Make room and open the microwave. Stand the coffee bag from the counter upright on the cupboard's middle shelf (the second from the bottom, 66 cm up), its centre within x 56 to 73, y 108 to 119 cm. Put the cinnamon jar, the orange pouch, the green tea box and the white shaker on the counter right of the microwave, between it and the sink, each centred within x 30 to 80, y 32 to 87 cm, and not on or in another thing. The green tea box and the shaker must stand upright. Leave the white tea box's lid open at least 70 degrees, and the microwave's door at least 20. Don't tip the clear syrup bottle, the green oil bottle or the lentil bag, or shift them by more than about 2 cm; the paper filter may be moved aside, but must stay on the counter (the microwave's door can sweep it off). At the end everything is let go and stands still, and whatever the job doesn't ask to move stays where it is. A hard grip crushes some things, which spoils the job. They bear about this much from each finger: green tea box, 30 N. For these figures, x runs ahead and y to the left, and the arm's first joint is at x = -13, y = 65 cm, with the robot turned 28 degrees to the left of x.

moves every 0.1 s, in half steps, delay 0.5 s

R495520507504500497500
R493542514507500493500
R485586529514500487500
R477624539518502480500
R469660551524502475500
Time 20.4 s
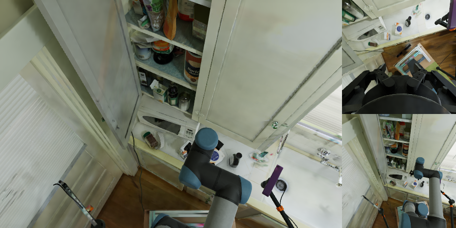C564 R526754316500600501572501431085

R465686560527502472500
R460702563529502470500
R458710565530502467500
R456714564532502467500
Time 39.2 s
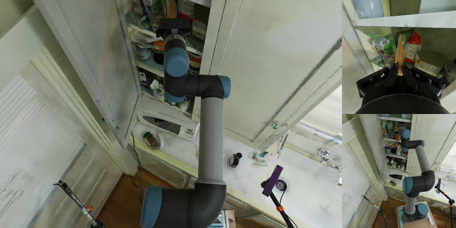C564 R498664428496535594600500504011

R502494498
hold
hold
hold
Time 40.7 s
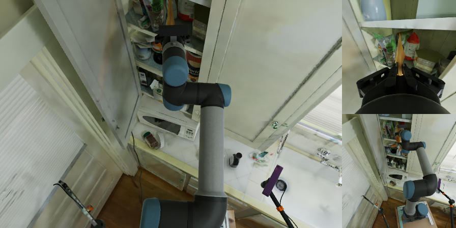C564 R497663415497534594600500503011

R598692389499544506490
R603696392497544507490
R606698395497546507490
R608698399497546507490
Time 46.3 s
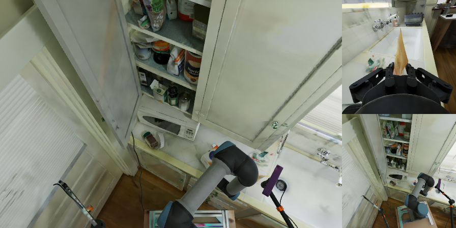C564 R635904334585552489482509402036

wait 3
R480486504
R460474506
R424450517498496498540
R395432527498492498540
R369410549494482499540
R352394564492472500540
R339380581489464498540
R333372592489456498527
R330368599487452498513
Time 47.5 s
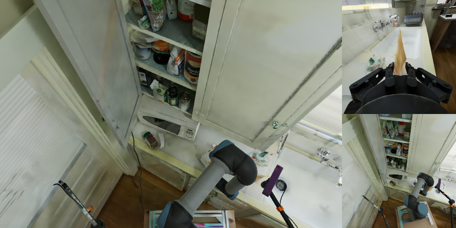C564 R629900335585552489482509402036

R327366602487450498509
R327366604487450498505
R325366604487448498500
R325366604485448499500
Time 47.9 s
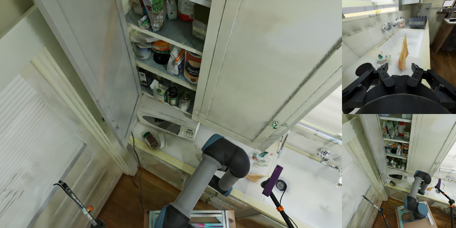C564 R609886344586551499497505400078

R323366603485448499500
R323366603485448499500
R323366603485448499500
R323366603485448499500
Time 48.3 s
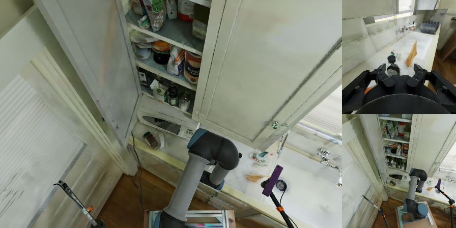C564 R591872355585551513515500401085

R323366603485448499500
R323366603485448499500
R323366603485448499500
R323368603485448499500
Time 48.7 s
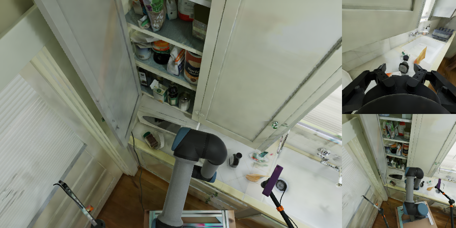C564 R570856368581552528535494407085

R323366603485446499500
R321366603485446499500
R321364603487446498500
R328368599487450498500
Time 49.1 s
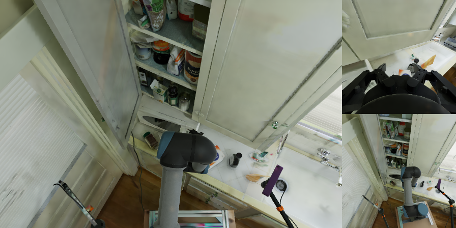C564 R549840380574554541554489417085

R336374596487452498500
R356388584489458498500
R374402574492464500500
R401422556494472499500
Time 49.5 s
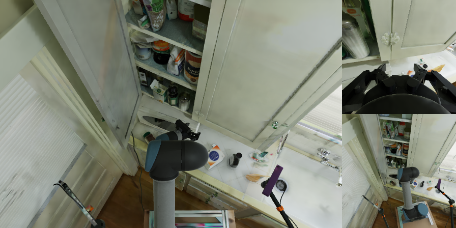C564 R529825392563556553571484432085

R423438544496478499500
R449458531498486498500
R467472519498490500500
R482482512
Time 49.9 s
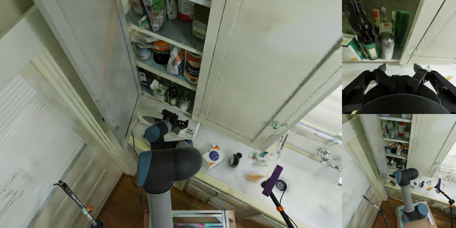C564 R510811403553559561583480447085

R489488508
R493490505
R495492505
R497492505
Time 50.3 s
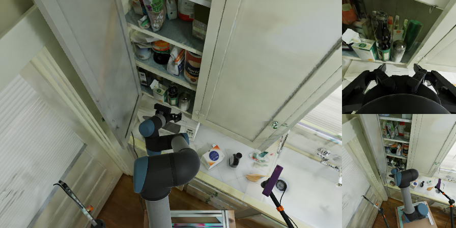C564 R501805408548560564587479455085

R498494502
hold
hold
hold
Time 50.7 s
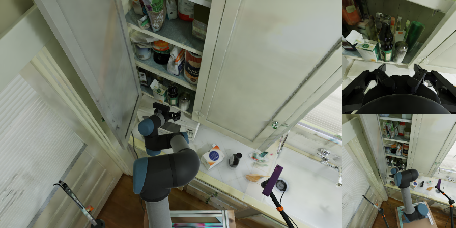C564 R501804409547561564587479456085

hold
hold
R502508500497494495500
R504516499492486489500
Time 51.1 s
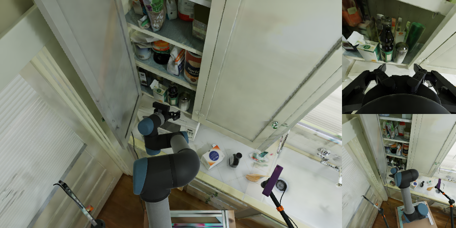C564 R500803409547560565588479456085

R508528498484472481500
R514542497476460474500
R518554496469450467500
R520562496466444464500
R522566496464440460500
R522568496464438460500
R534556518468456472500
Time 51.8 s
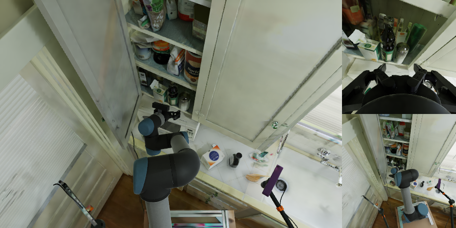C564 R501805409544561566590471466085

R545544542474472483500
R553524563481492496500
R559508580487506505500
R558498584490512510500
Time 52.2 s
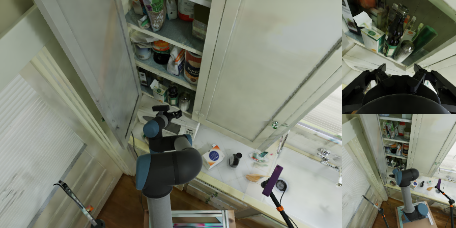C564 R503811409538564567589454493085

R556494587490514510500
R552496579492510510500
R550500576491508508500
R544508569493502505500
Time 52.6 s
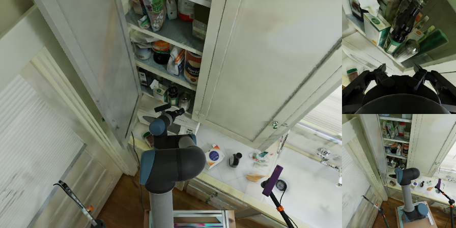C564 R507814414536567565587450504085

R541516563493498505500
R535522554495494505500
R529524545496492503500
R523522532496494503500
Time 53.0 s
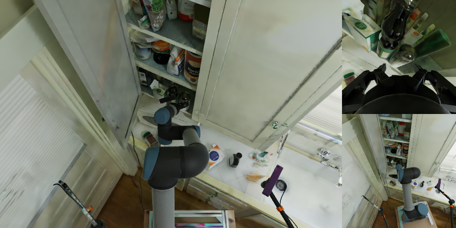C564 R513813425536571561589454502085

R516518519
R510514510498498500460
R507512505498498500460
R504510501498500500460
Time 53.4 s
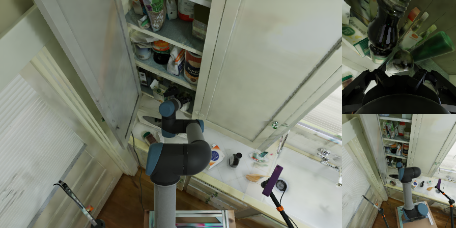C564 R517814432533573560590456504085

R504510501
R504510499498500500463
R504510499498500500464
R504510497498500500464
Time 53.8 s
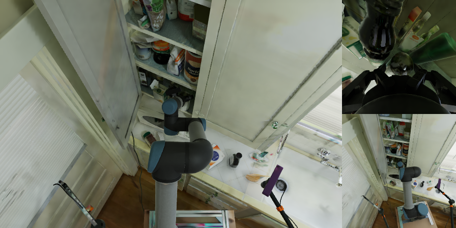C564 R519815434532573560590456506081

R502510498
R501510496
R501510496
R501510496
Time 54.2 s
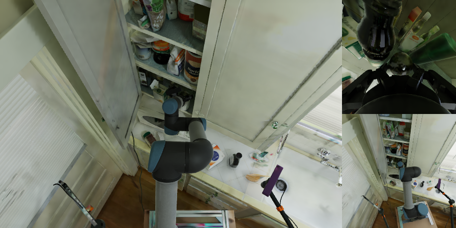C564 R519815435532573560590456506076

R501510496
R501510496
R501510496
R501510496
R501510496
R501510496
R501510496
R501510496
R498504490
R495496485
R492492481
R492488479
R493488483
R493488487
R494488491
R495490495
R495490497
R495490497
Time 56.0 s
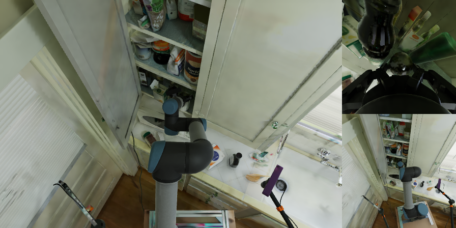C564 R519815433532574559590456506076

R496490499
R496490499
R498492500
R500496500
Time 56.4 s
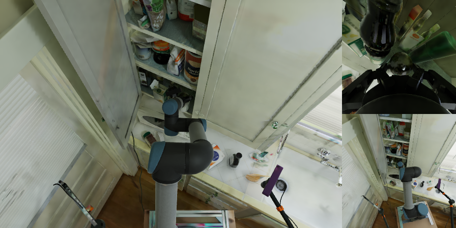C564 R518814432532574559590457507076

hold
hold
hold
hold
R496498491
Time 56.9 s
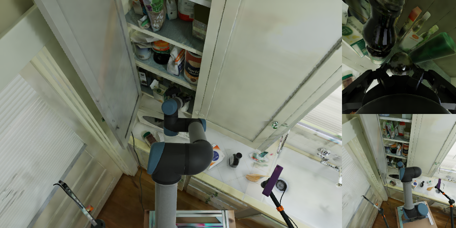C564 R518813432532574559590456506076

R490496482
R483494467
R475492456
R468494441
R462496432
R455496419
R450498412502502500490
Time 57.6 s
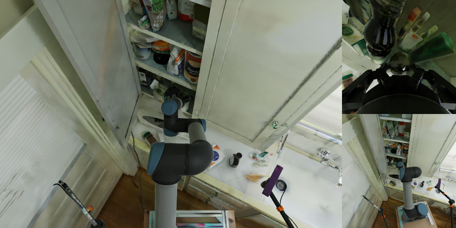C564 R517813431532574559590456506076

R443498397
R437498388500500500490
R446520372496504503490
R456544362495508505490
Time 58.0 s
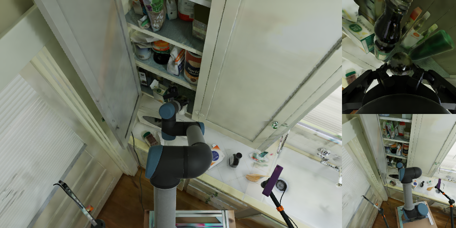C564 R514812424532574559590456506076

R485590362495516505490
R510630367496524503490
R524658365498528500490
R530676362500530498490
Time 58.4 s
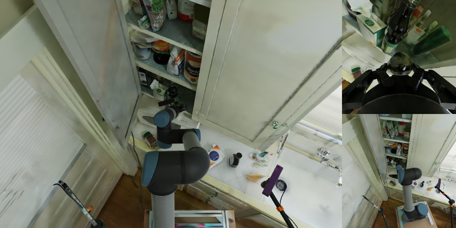C564 R506813410532574559590457506076

R523678349500530498490
R513674338500530498490
R504666328500528498490
R497662321500528498490
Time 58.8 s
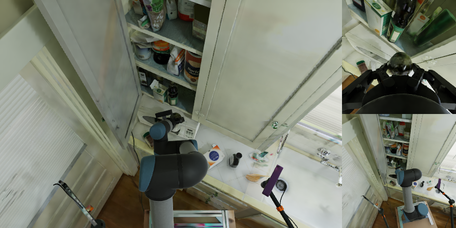C564 R505823396535575556591458500076

R510668333500528498490
R523678347502530498490
R551688388502532498490
R577698426502534498490
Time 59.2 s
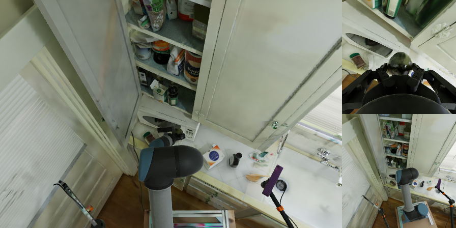C564 R508844378542575551590458488076

R599694466500532498490
R616688499500530498490
R626660528500522498490
R632636549500516500490
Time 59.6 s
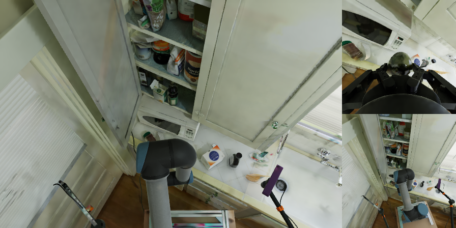C564 R509864359548574546587457477076

R621608555500510500490
R607590556
R578574542
R552562526
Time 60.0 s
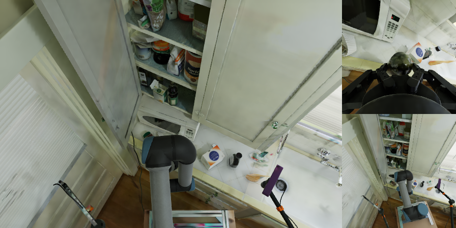C564 R521886356554574540584457466076

R531546514
R517532505
R509520502498500500514
R504512499498500500509
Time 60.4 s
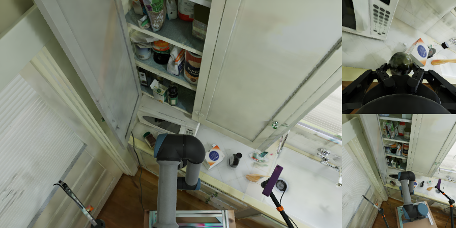C564 R536899363556574538582457463076

R502510500498500500509
R502508498498500500509
R502508498498500500509
R501506496
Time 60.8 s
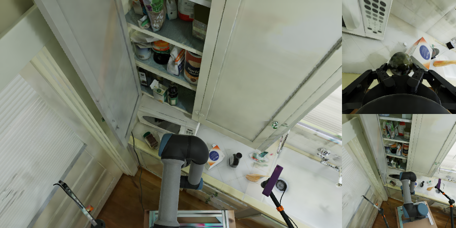C564 R538903365556574538582457462076

R501504496
hold
hold
hold
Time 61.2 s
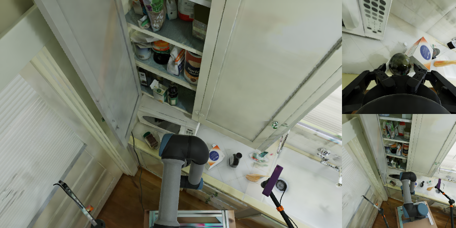C564 R538904365556574538582457462085

hold
hold
hold
hold
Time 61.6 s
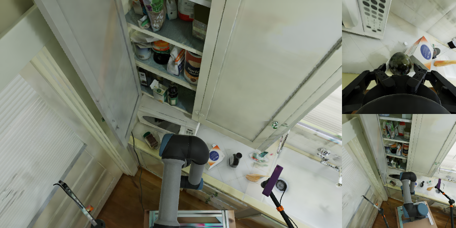C564 R539904364556574537582457463085

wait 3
R487484494
R475468487
R454448474
R435434462
R409418461504500499500
R386406461506498501500
R380386510515498503500
R379372557522496506500
R383360601529492511500
R387352631531488512500
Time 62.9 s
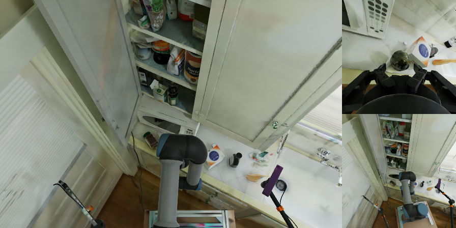C564 R533898361556574537582457463085

R390346646532478516500
R393342658532470518500
R396340661531458520500
R396338665529448521500
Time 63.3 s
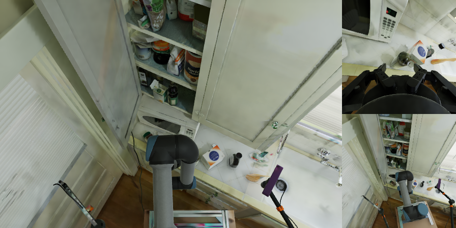C564 R519885363554572542583460461085

R394338666529448521500
R392338666531452520500
R388342663532470518500
R383344660532488518500
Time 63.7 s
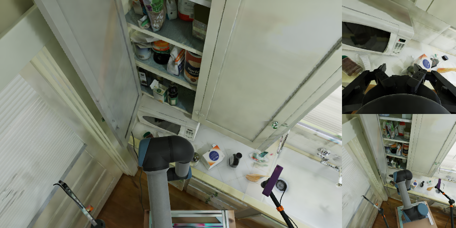C564 R506867380545570556589471465085

R383354650532512518500
R381364642530530518500
R392382623528540517500
R401396607524542516500
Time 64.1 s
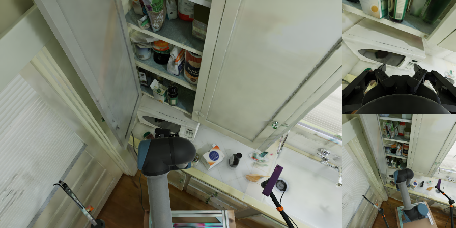C564 R494849399526565571597482481085

R420418581519536513500
R437438562514530509500
R457460539509520506500
R472476524507512503500
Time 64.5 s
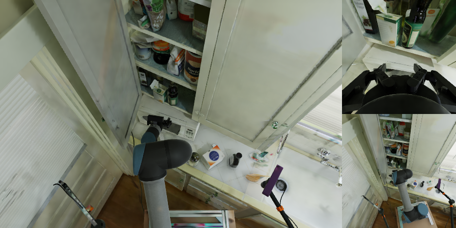C564 R480833417526558577596492474085

R484486513504506501500
R489494508
R493498505
R495500503
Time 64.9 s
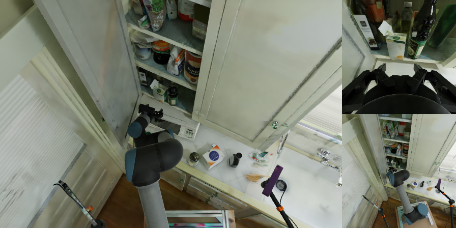C564 R471824426534554577592499460085

R496500503
hold
hold
hold
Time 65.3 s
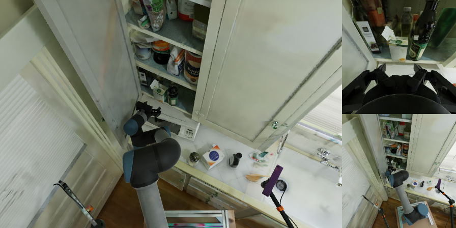C564 R470822428536553577591500458085

hold
hold
R509500516
R517502533502502500500
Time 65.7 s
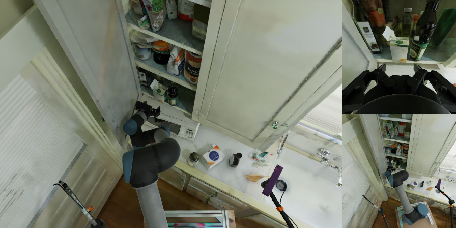C564 R469822428536553577591500458085

R529504562504502497500
R539504584507504496500
R543506593507506496500
R543506595505508497500
R542504588504508497500
R540502580502508498500
R536500566500506500500
R531498555
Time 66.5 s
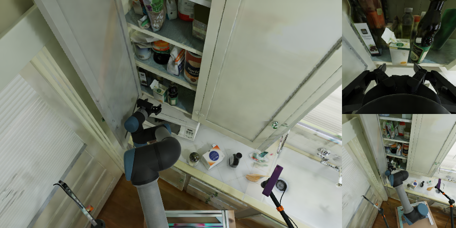C564 R472823436537551578590500457085

R524498538
R517498523
R511500514500502500491
R507500507500502498491
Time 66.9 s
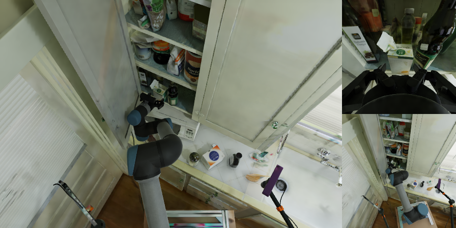C564 R477823447540549577589500454085

R507500505500502498491
R507500503
R504500501
hold
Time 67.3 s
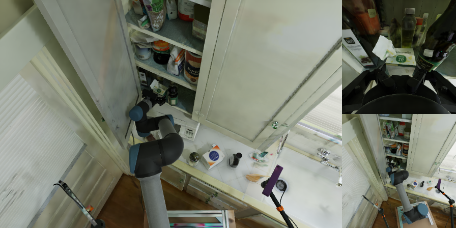C564 R479823450541549577588500453085

hold
hold
hold
hold
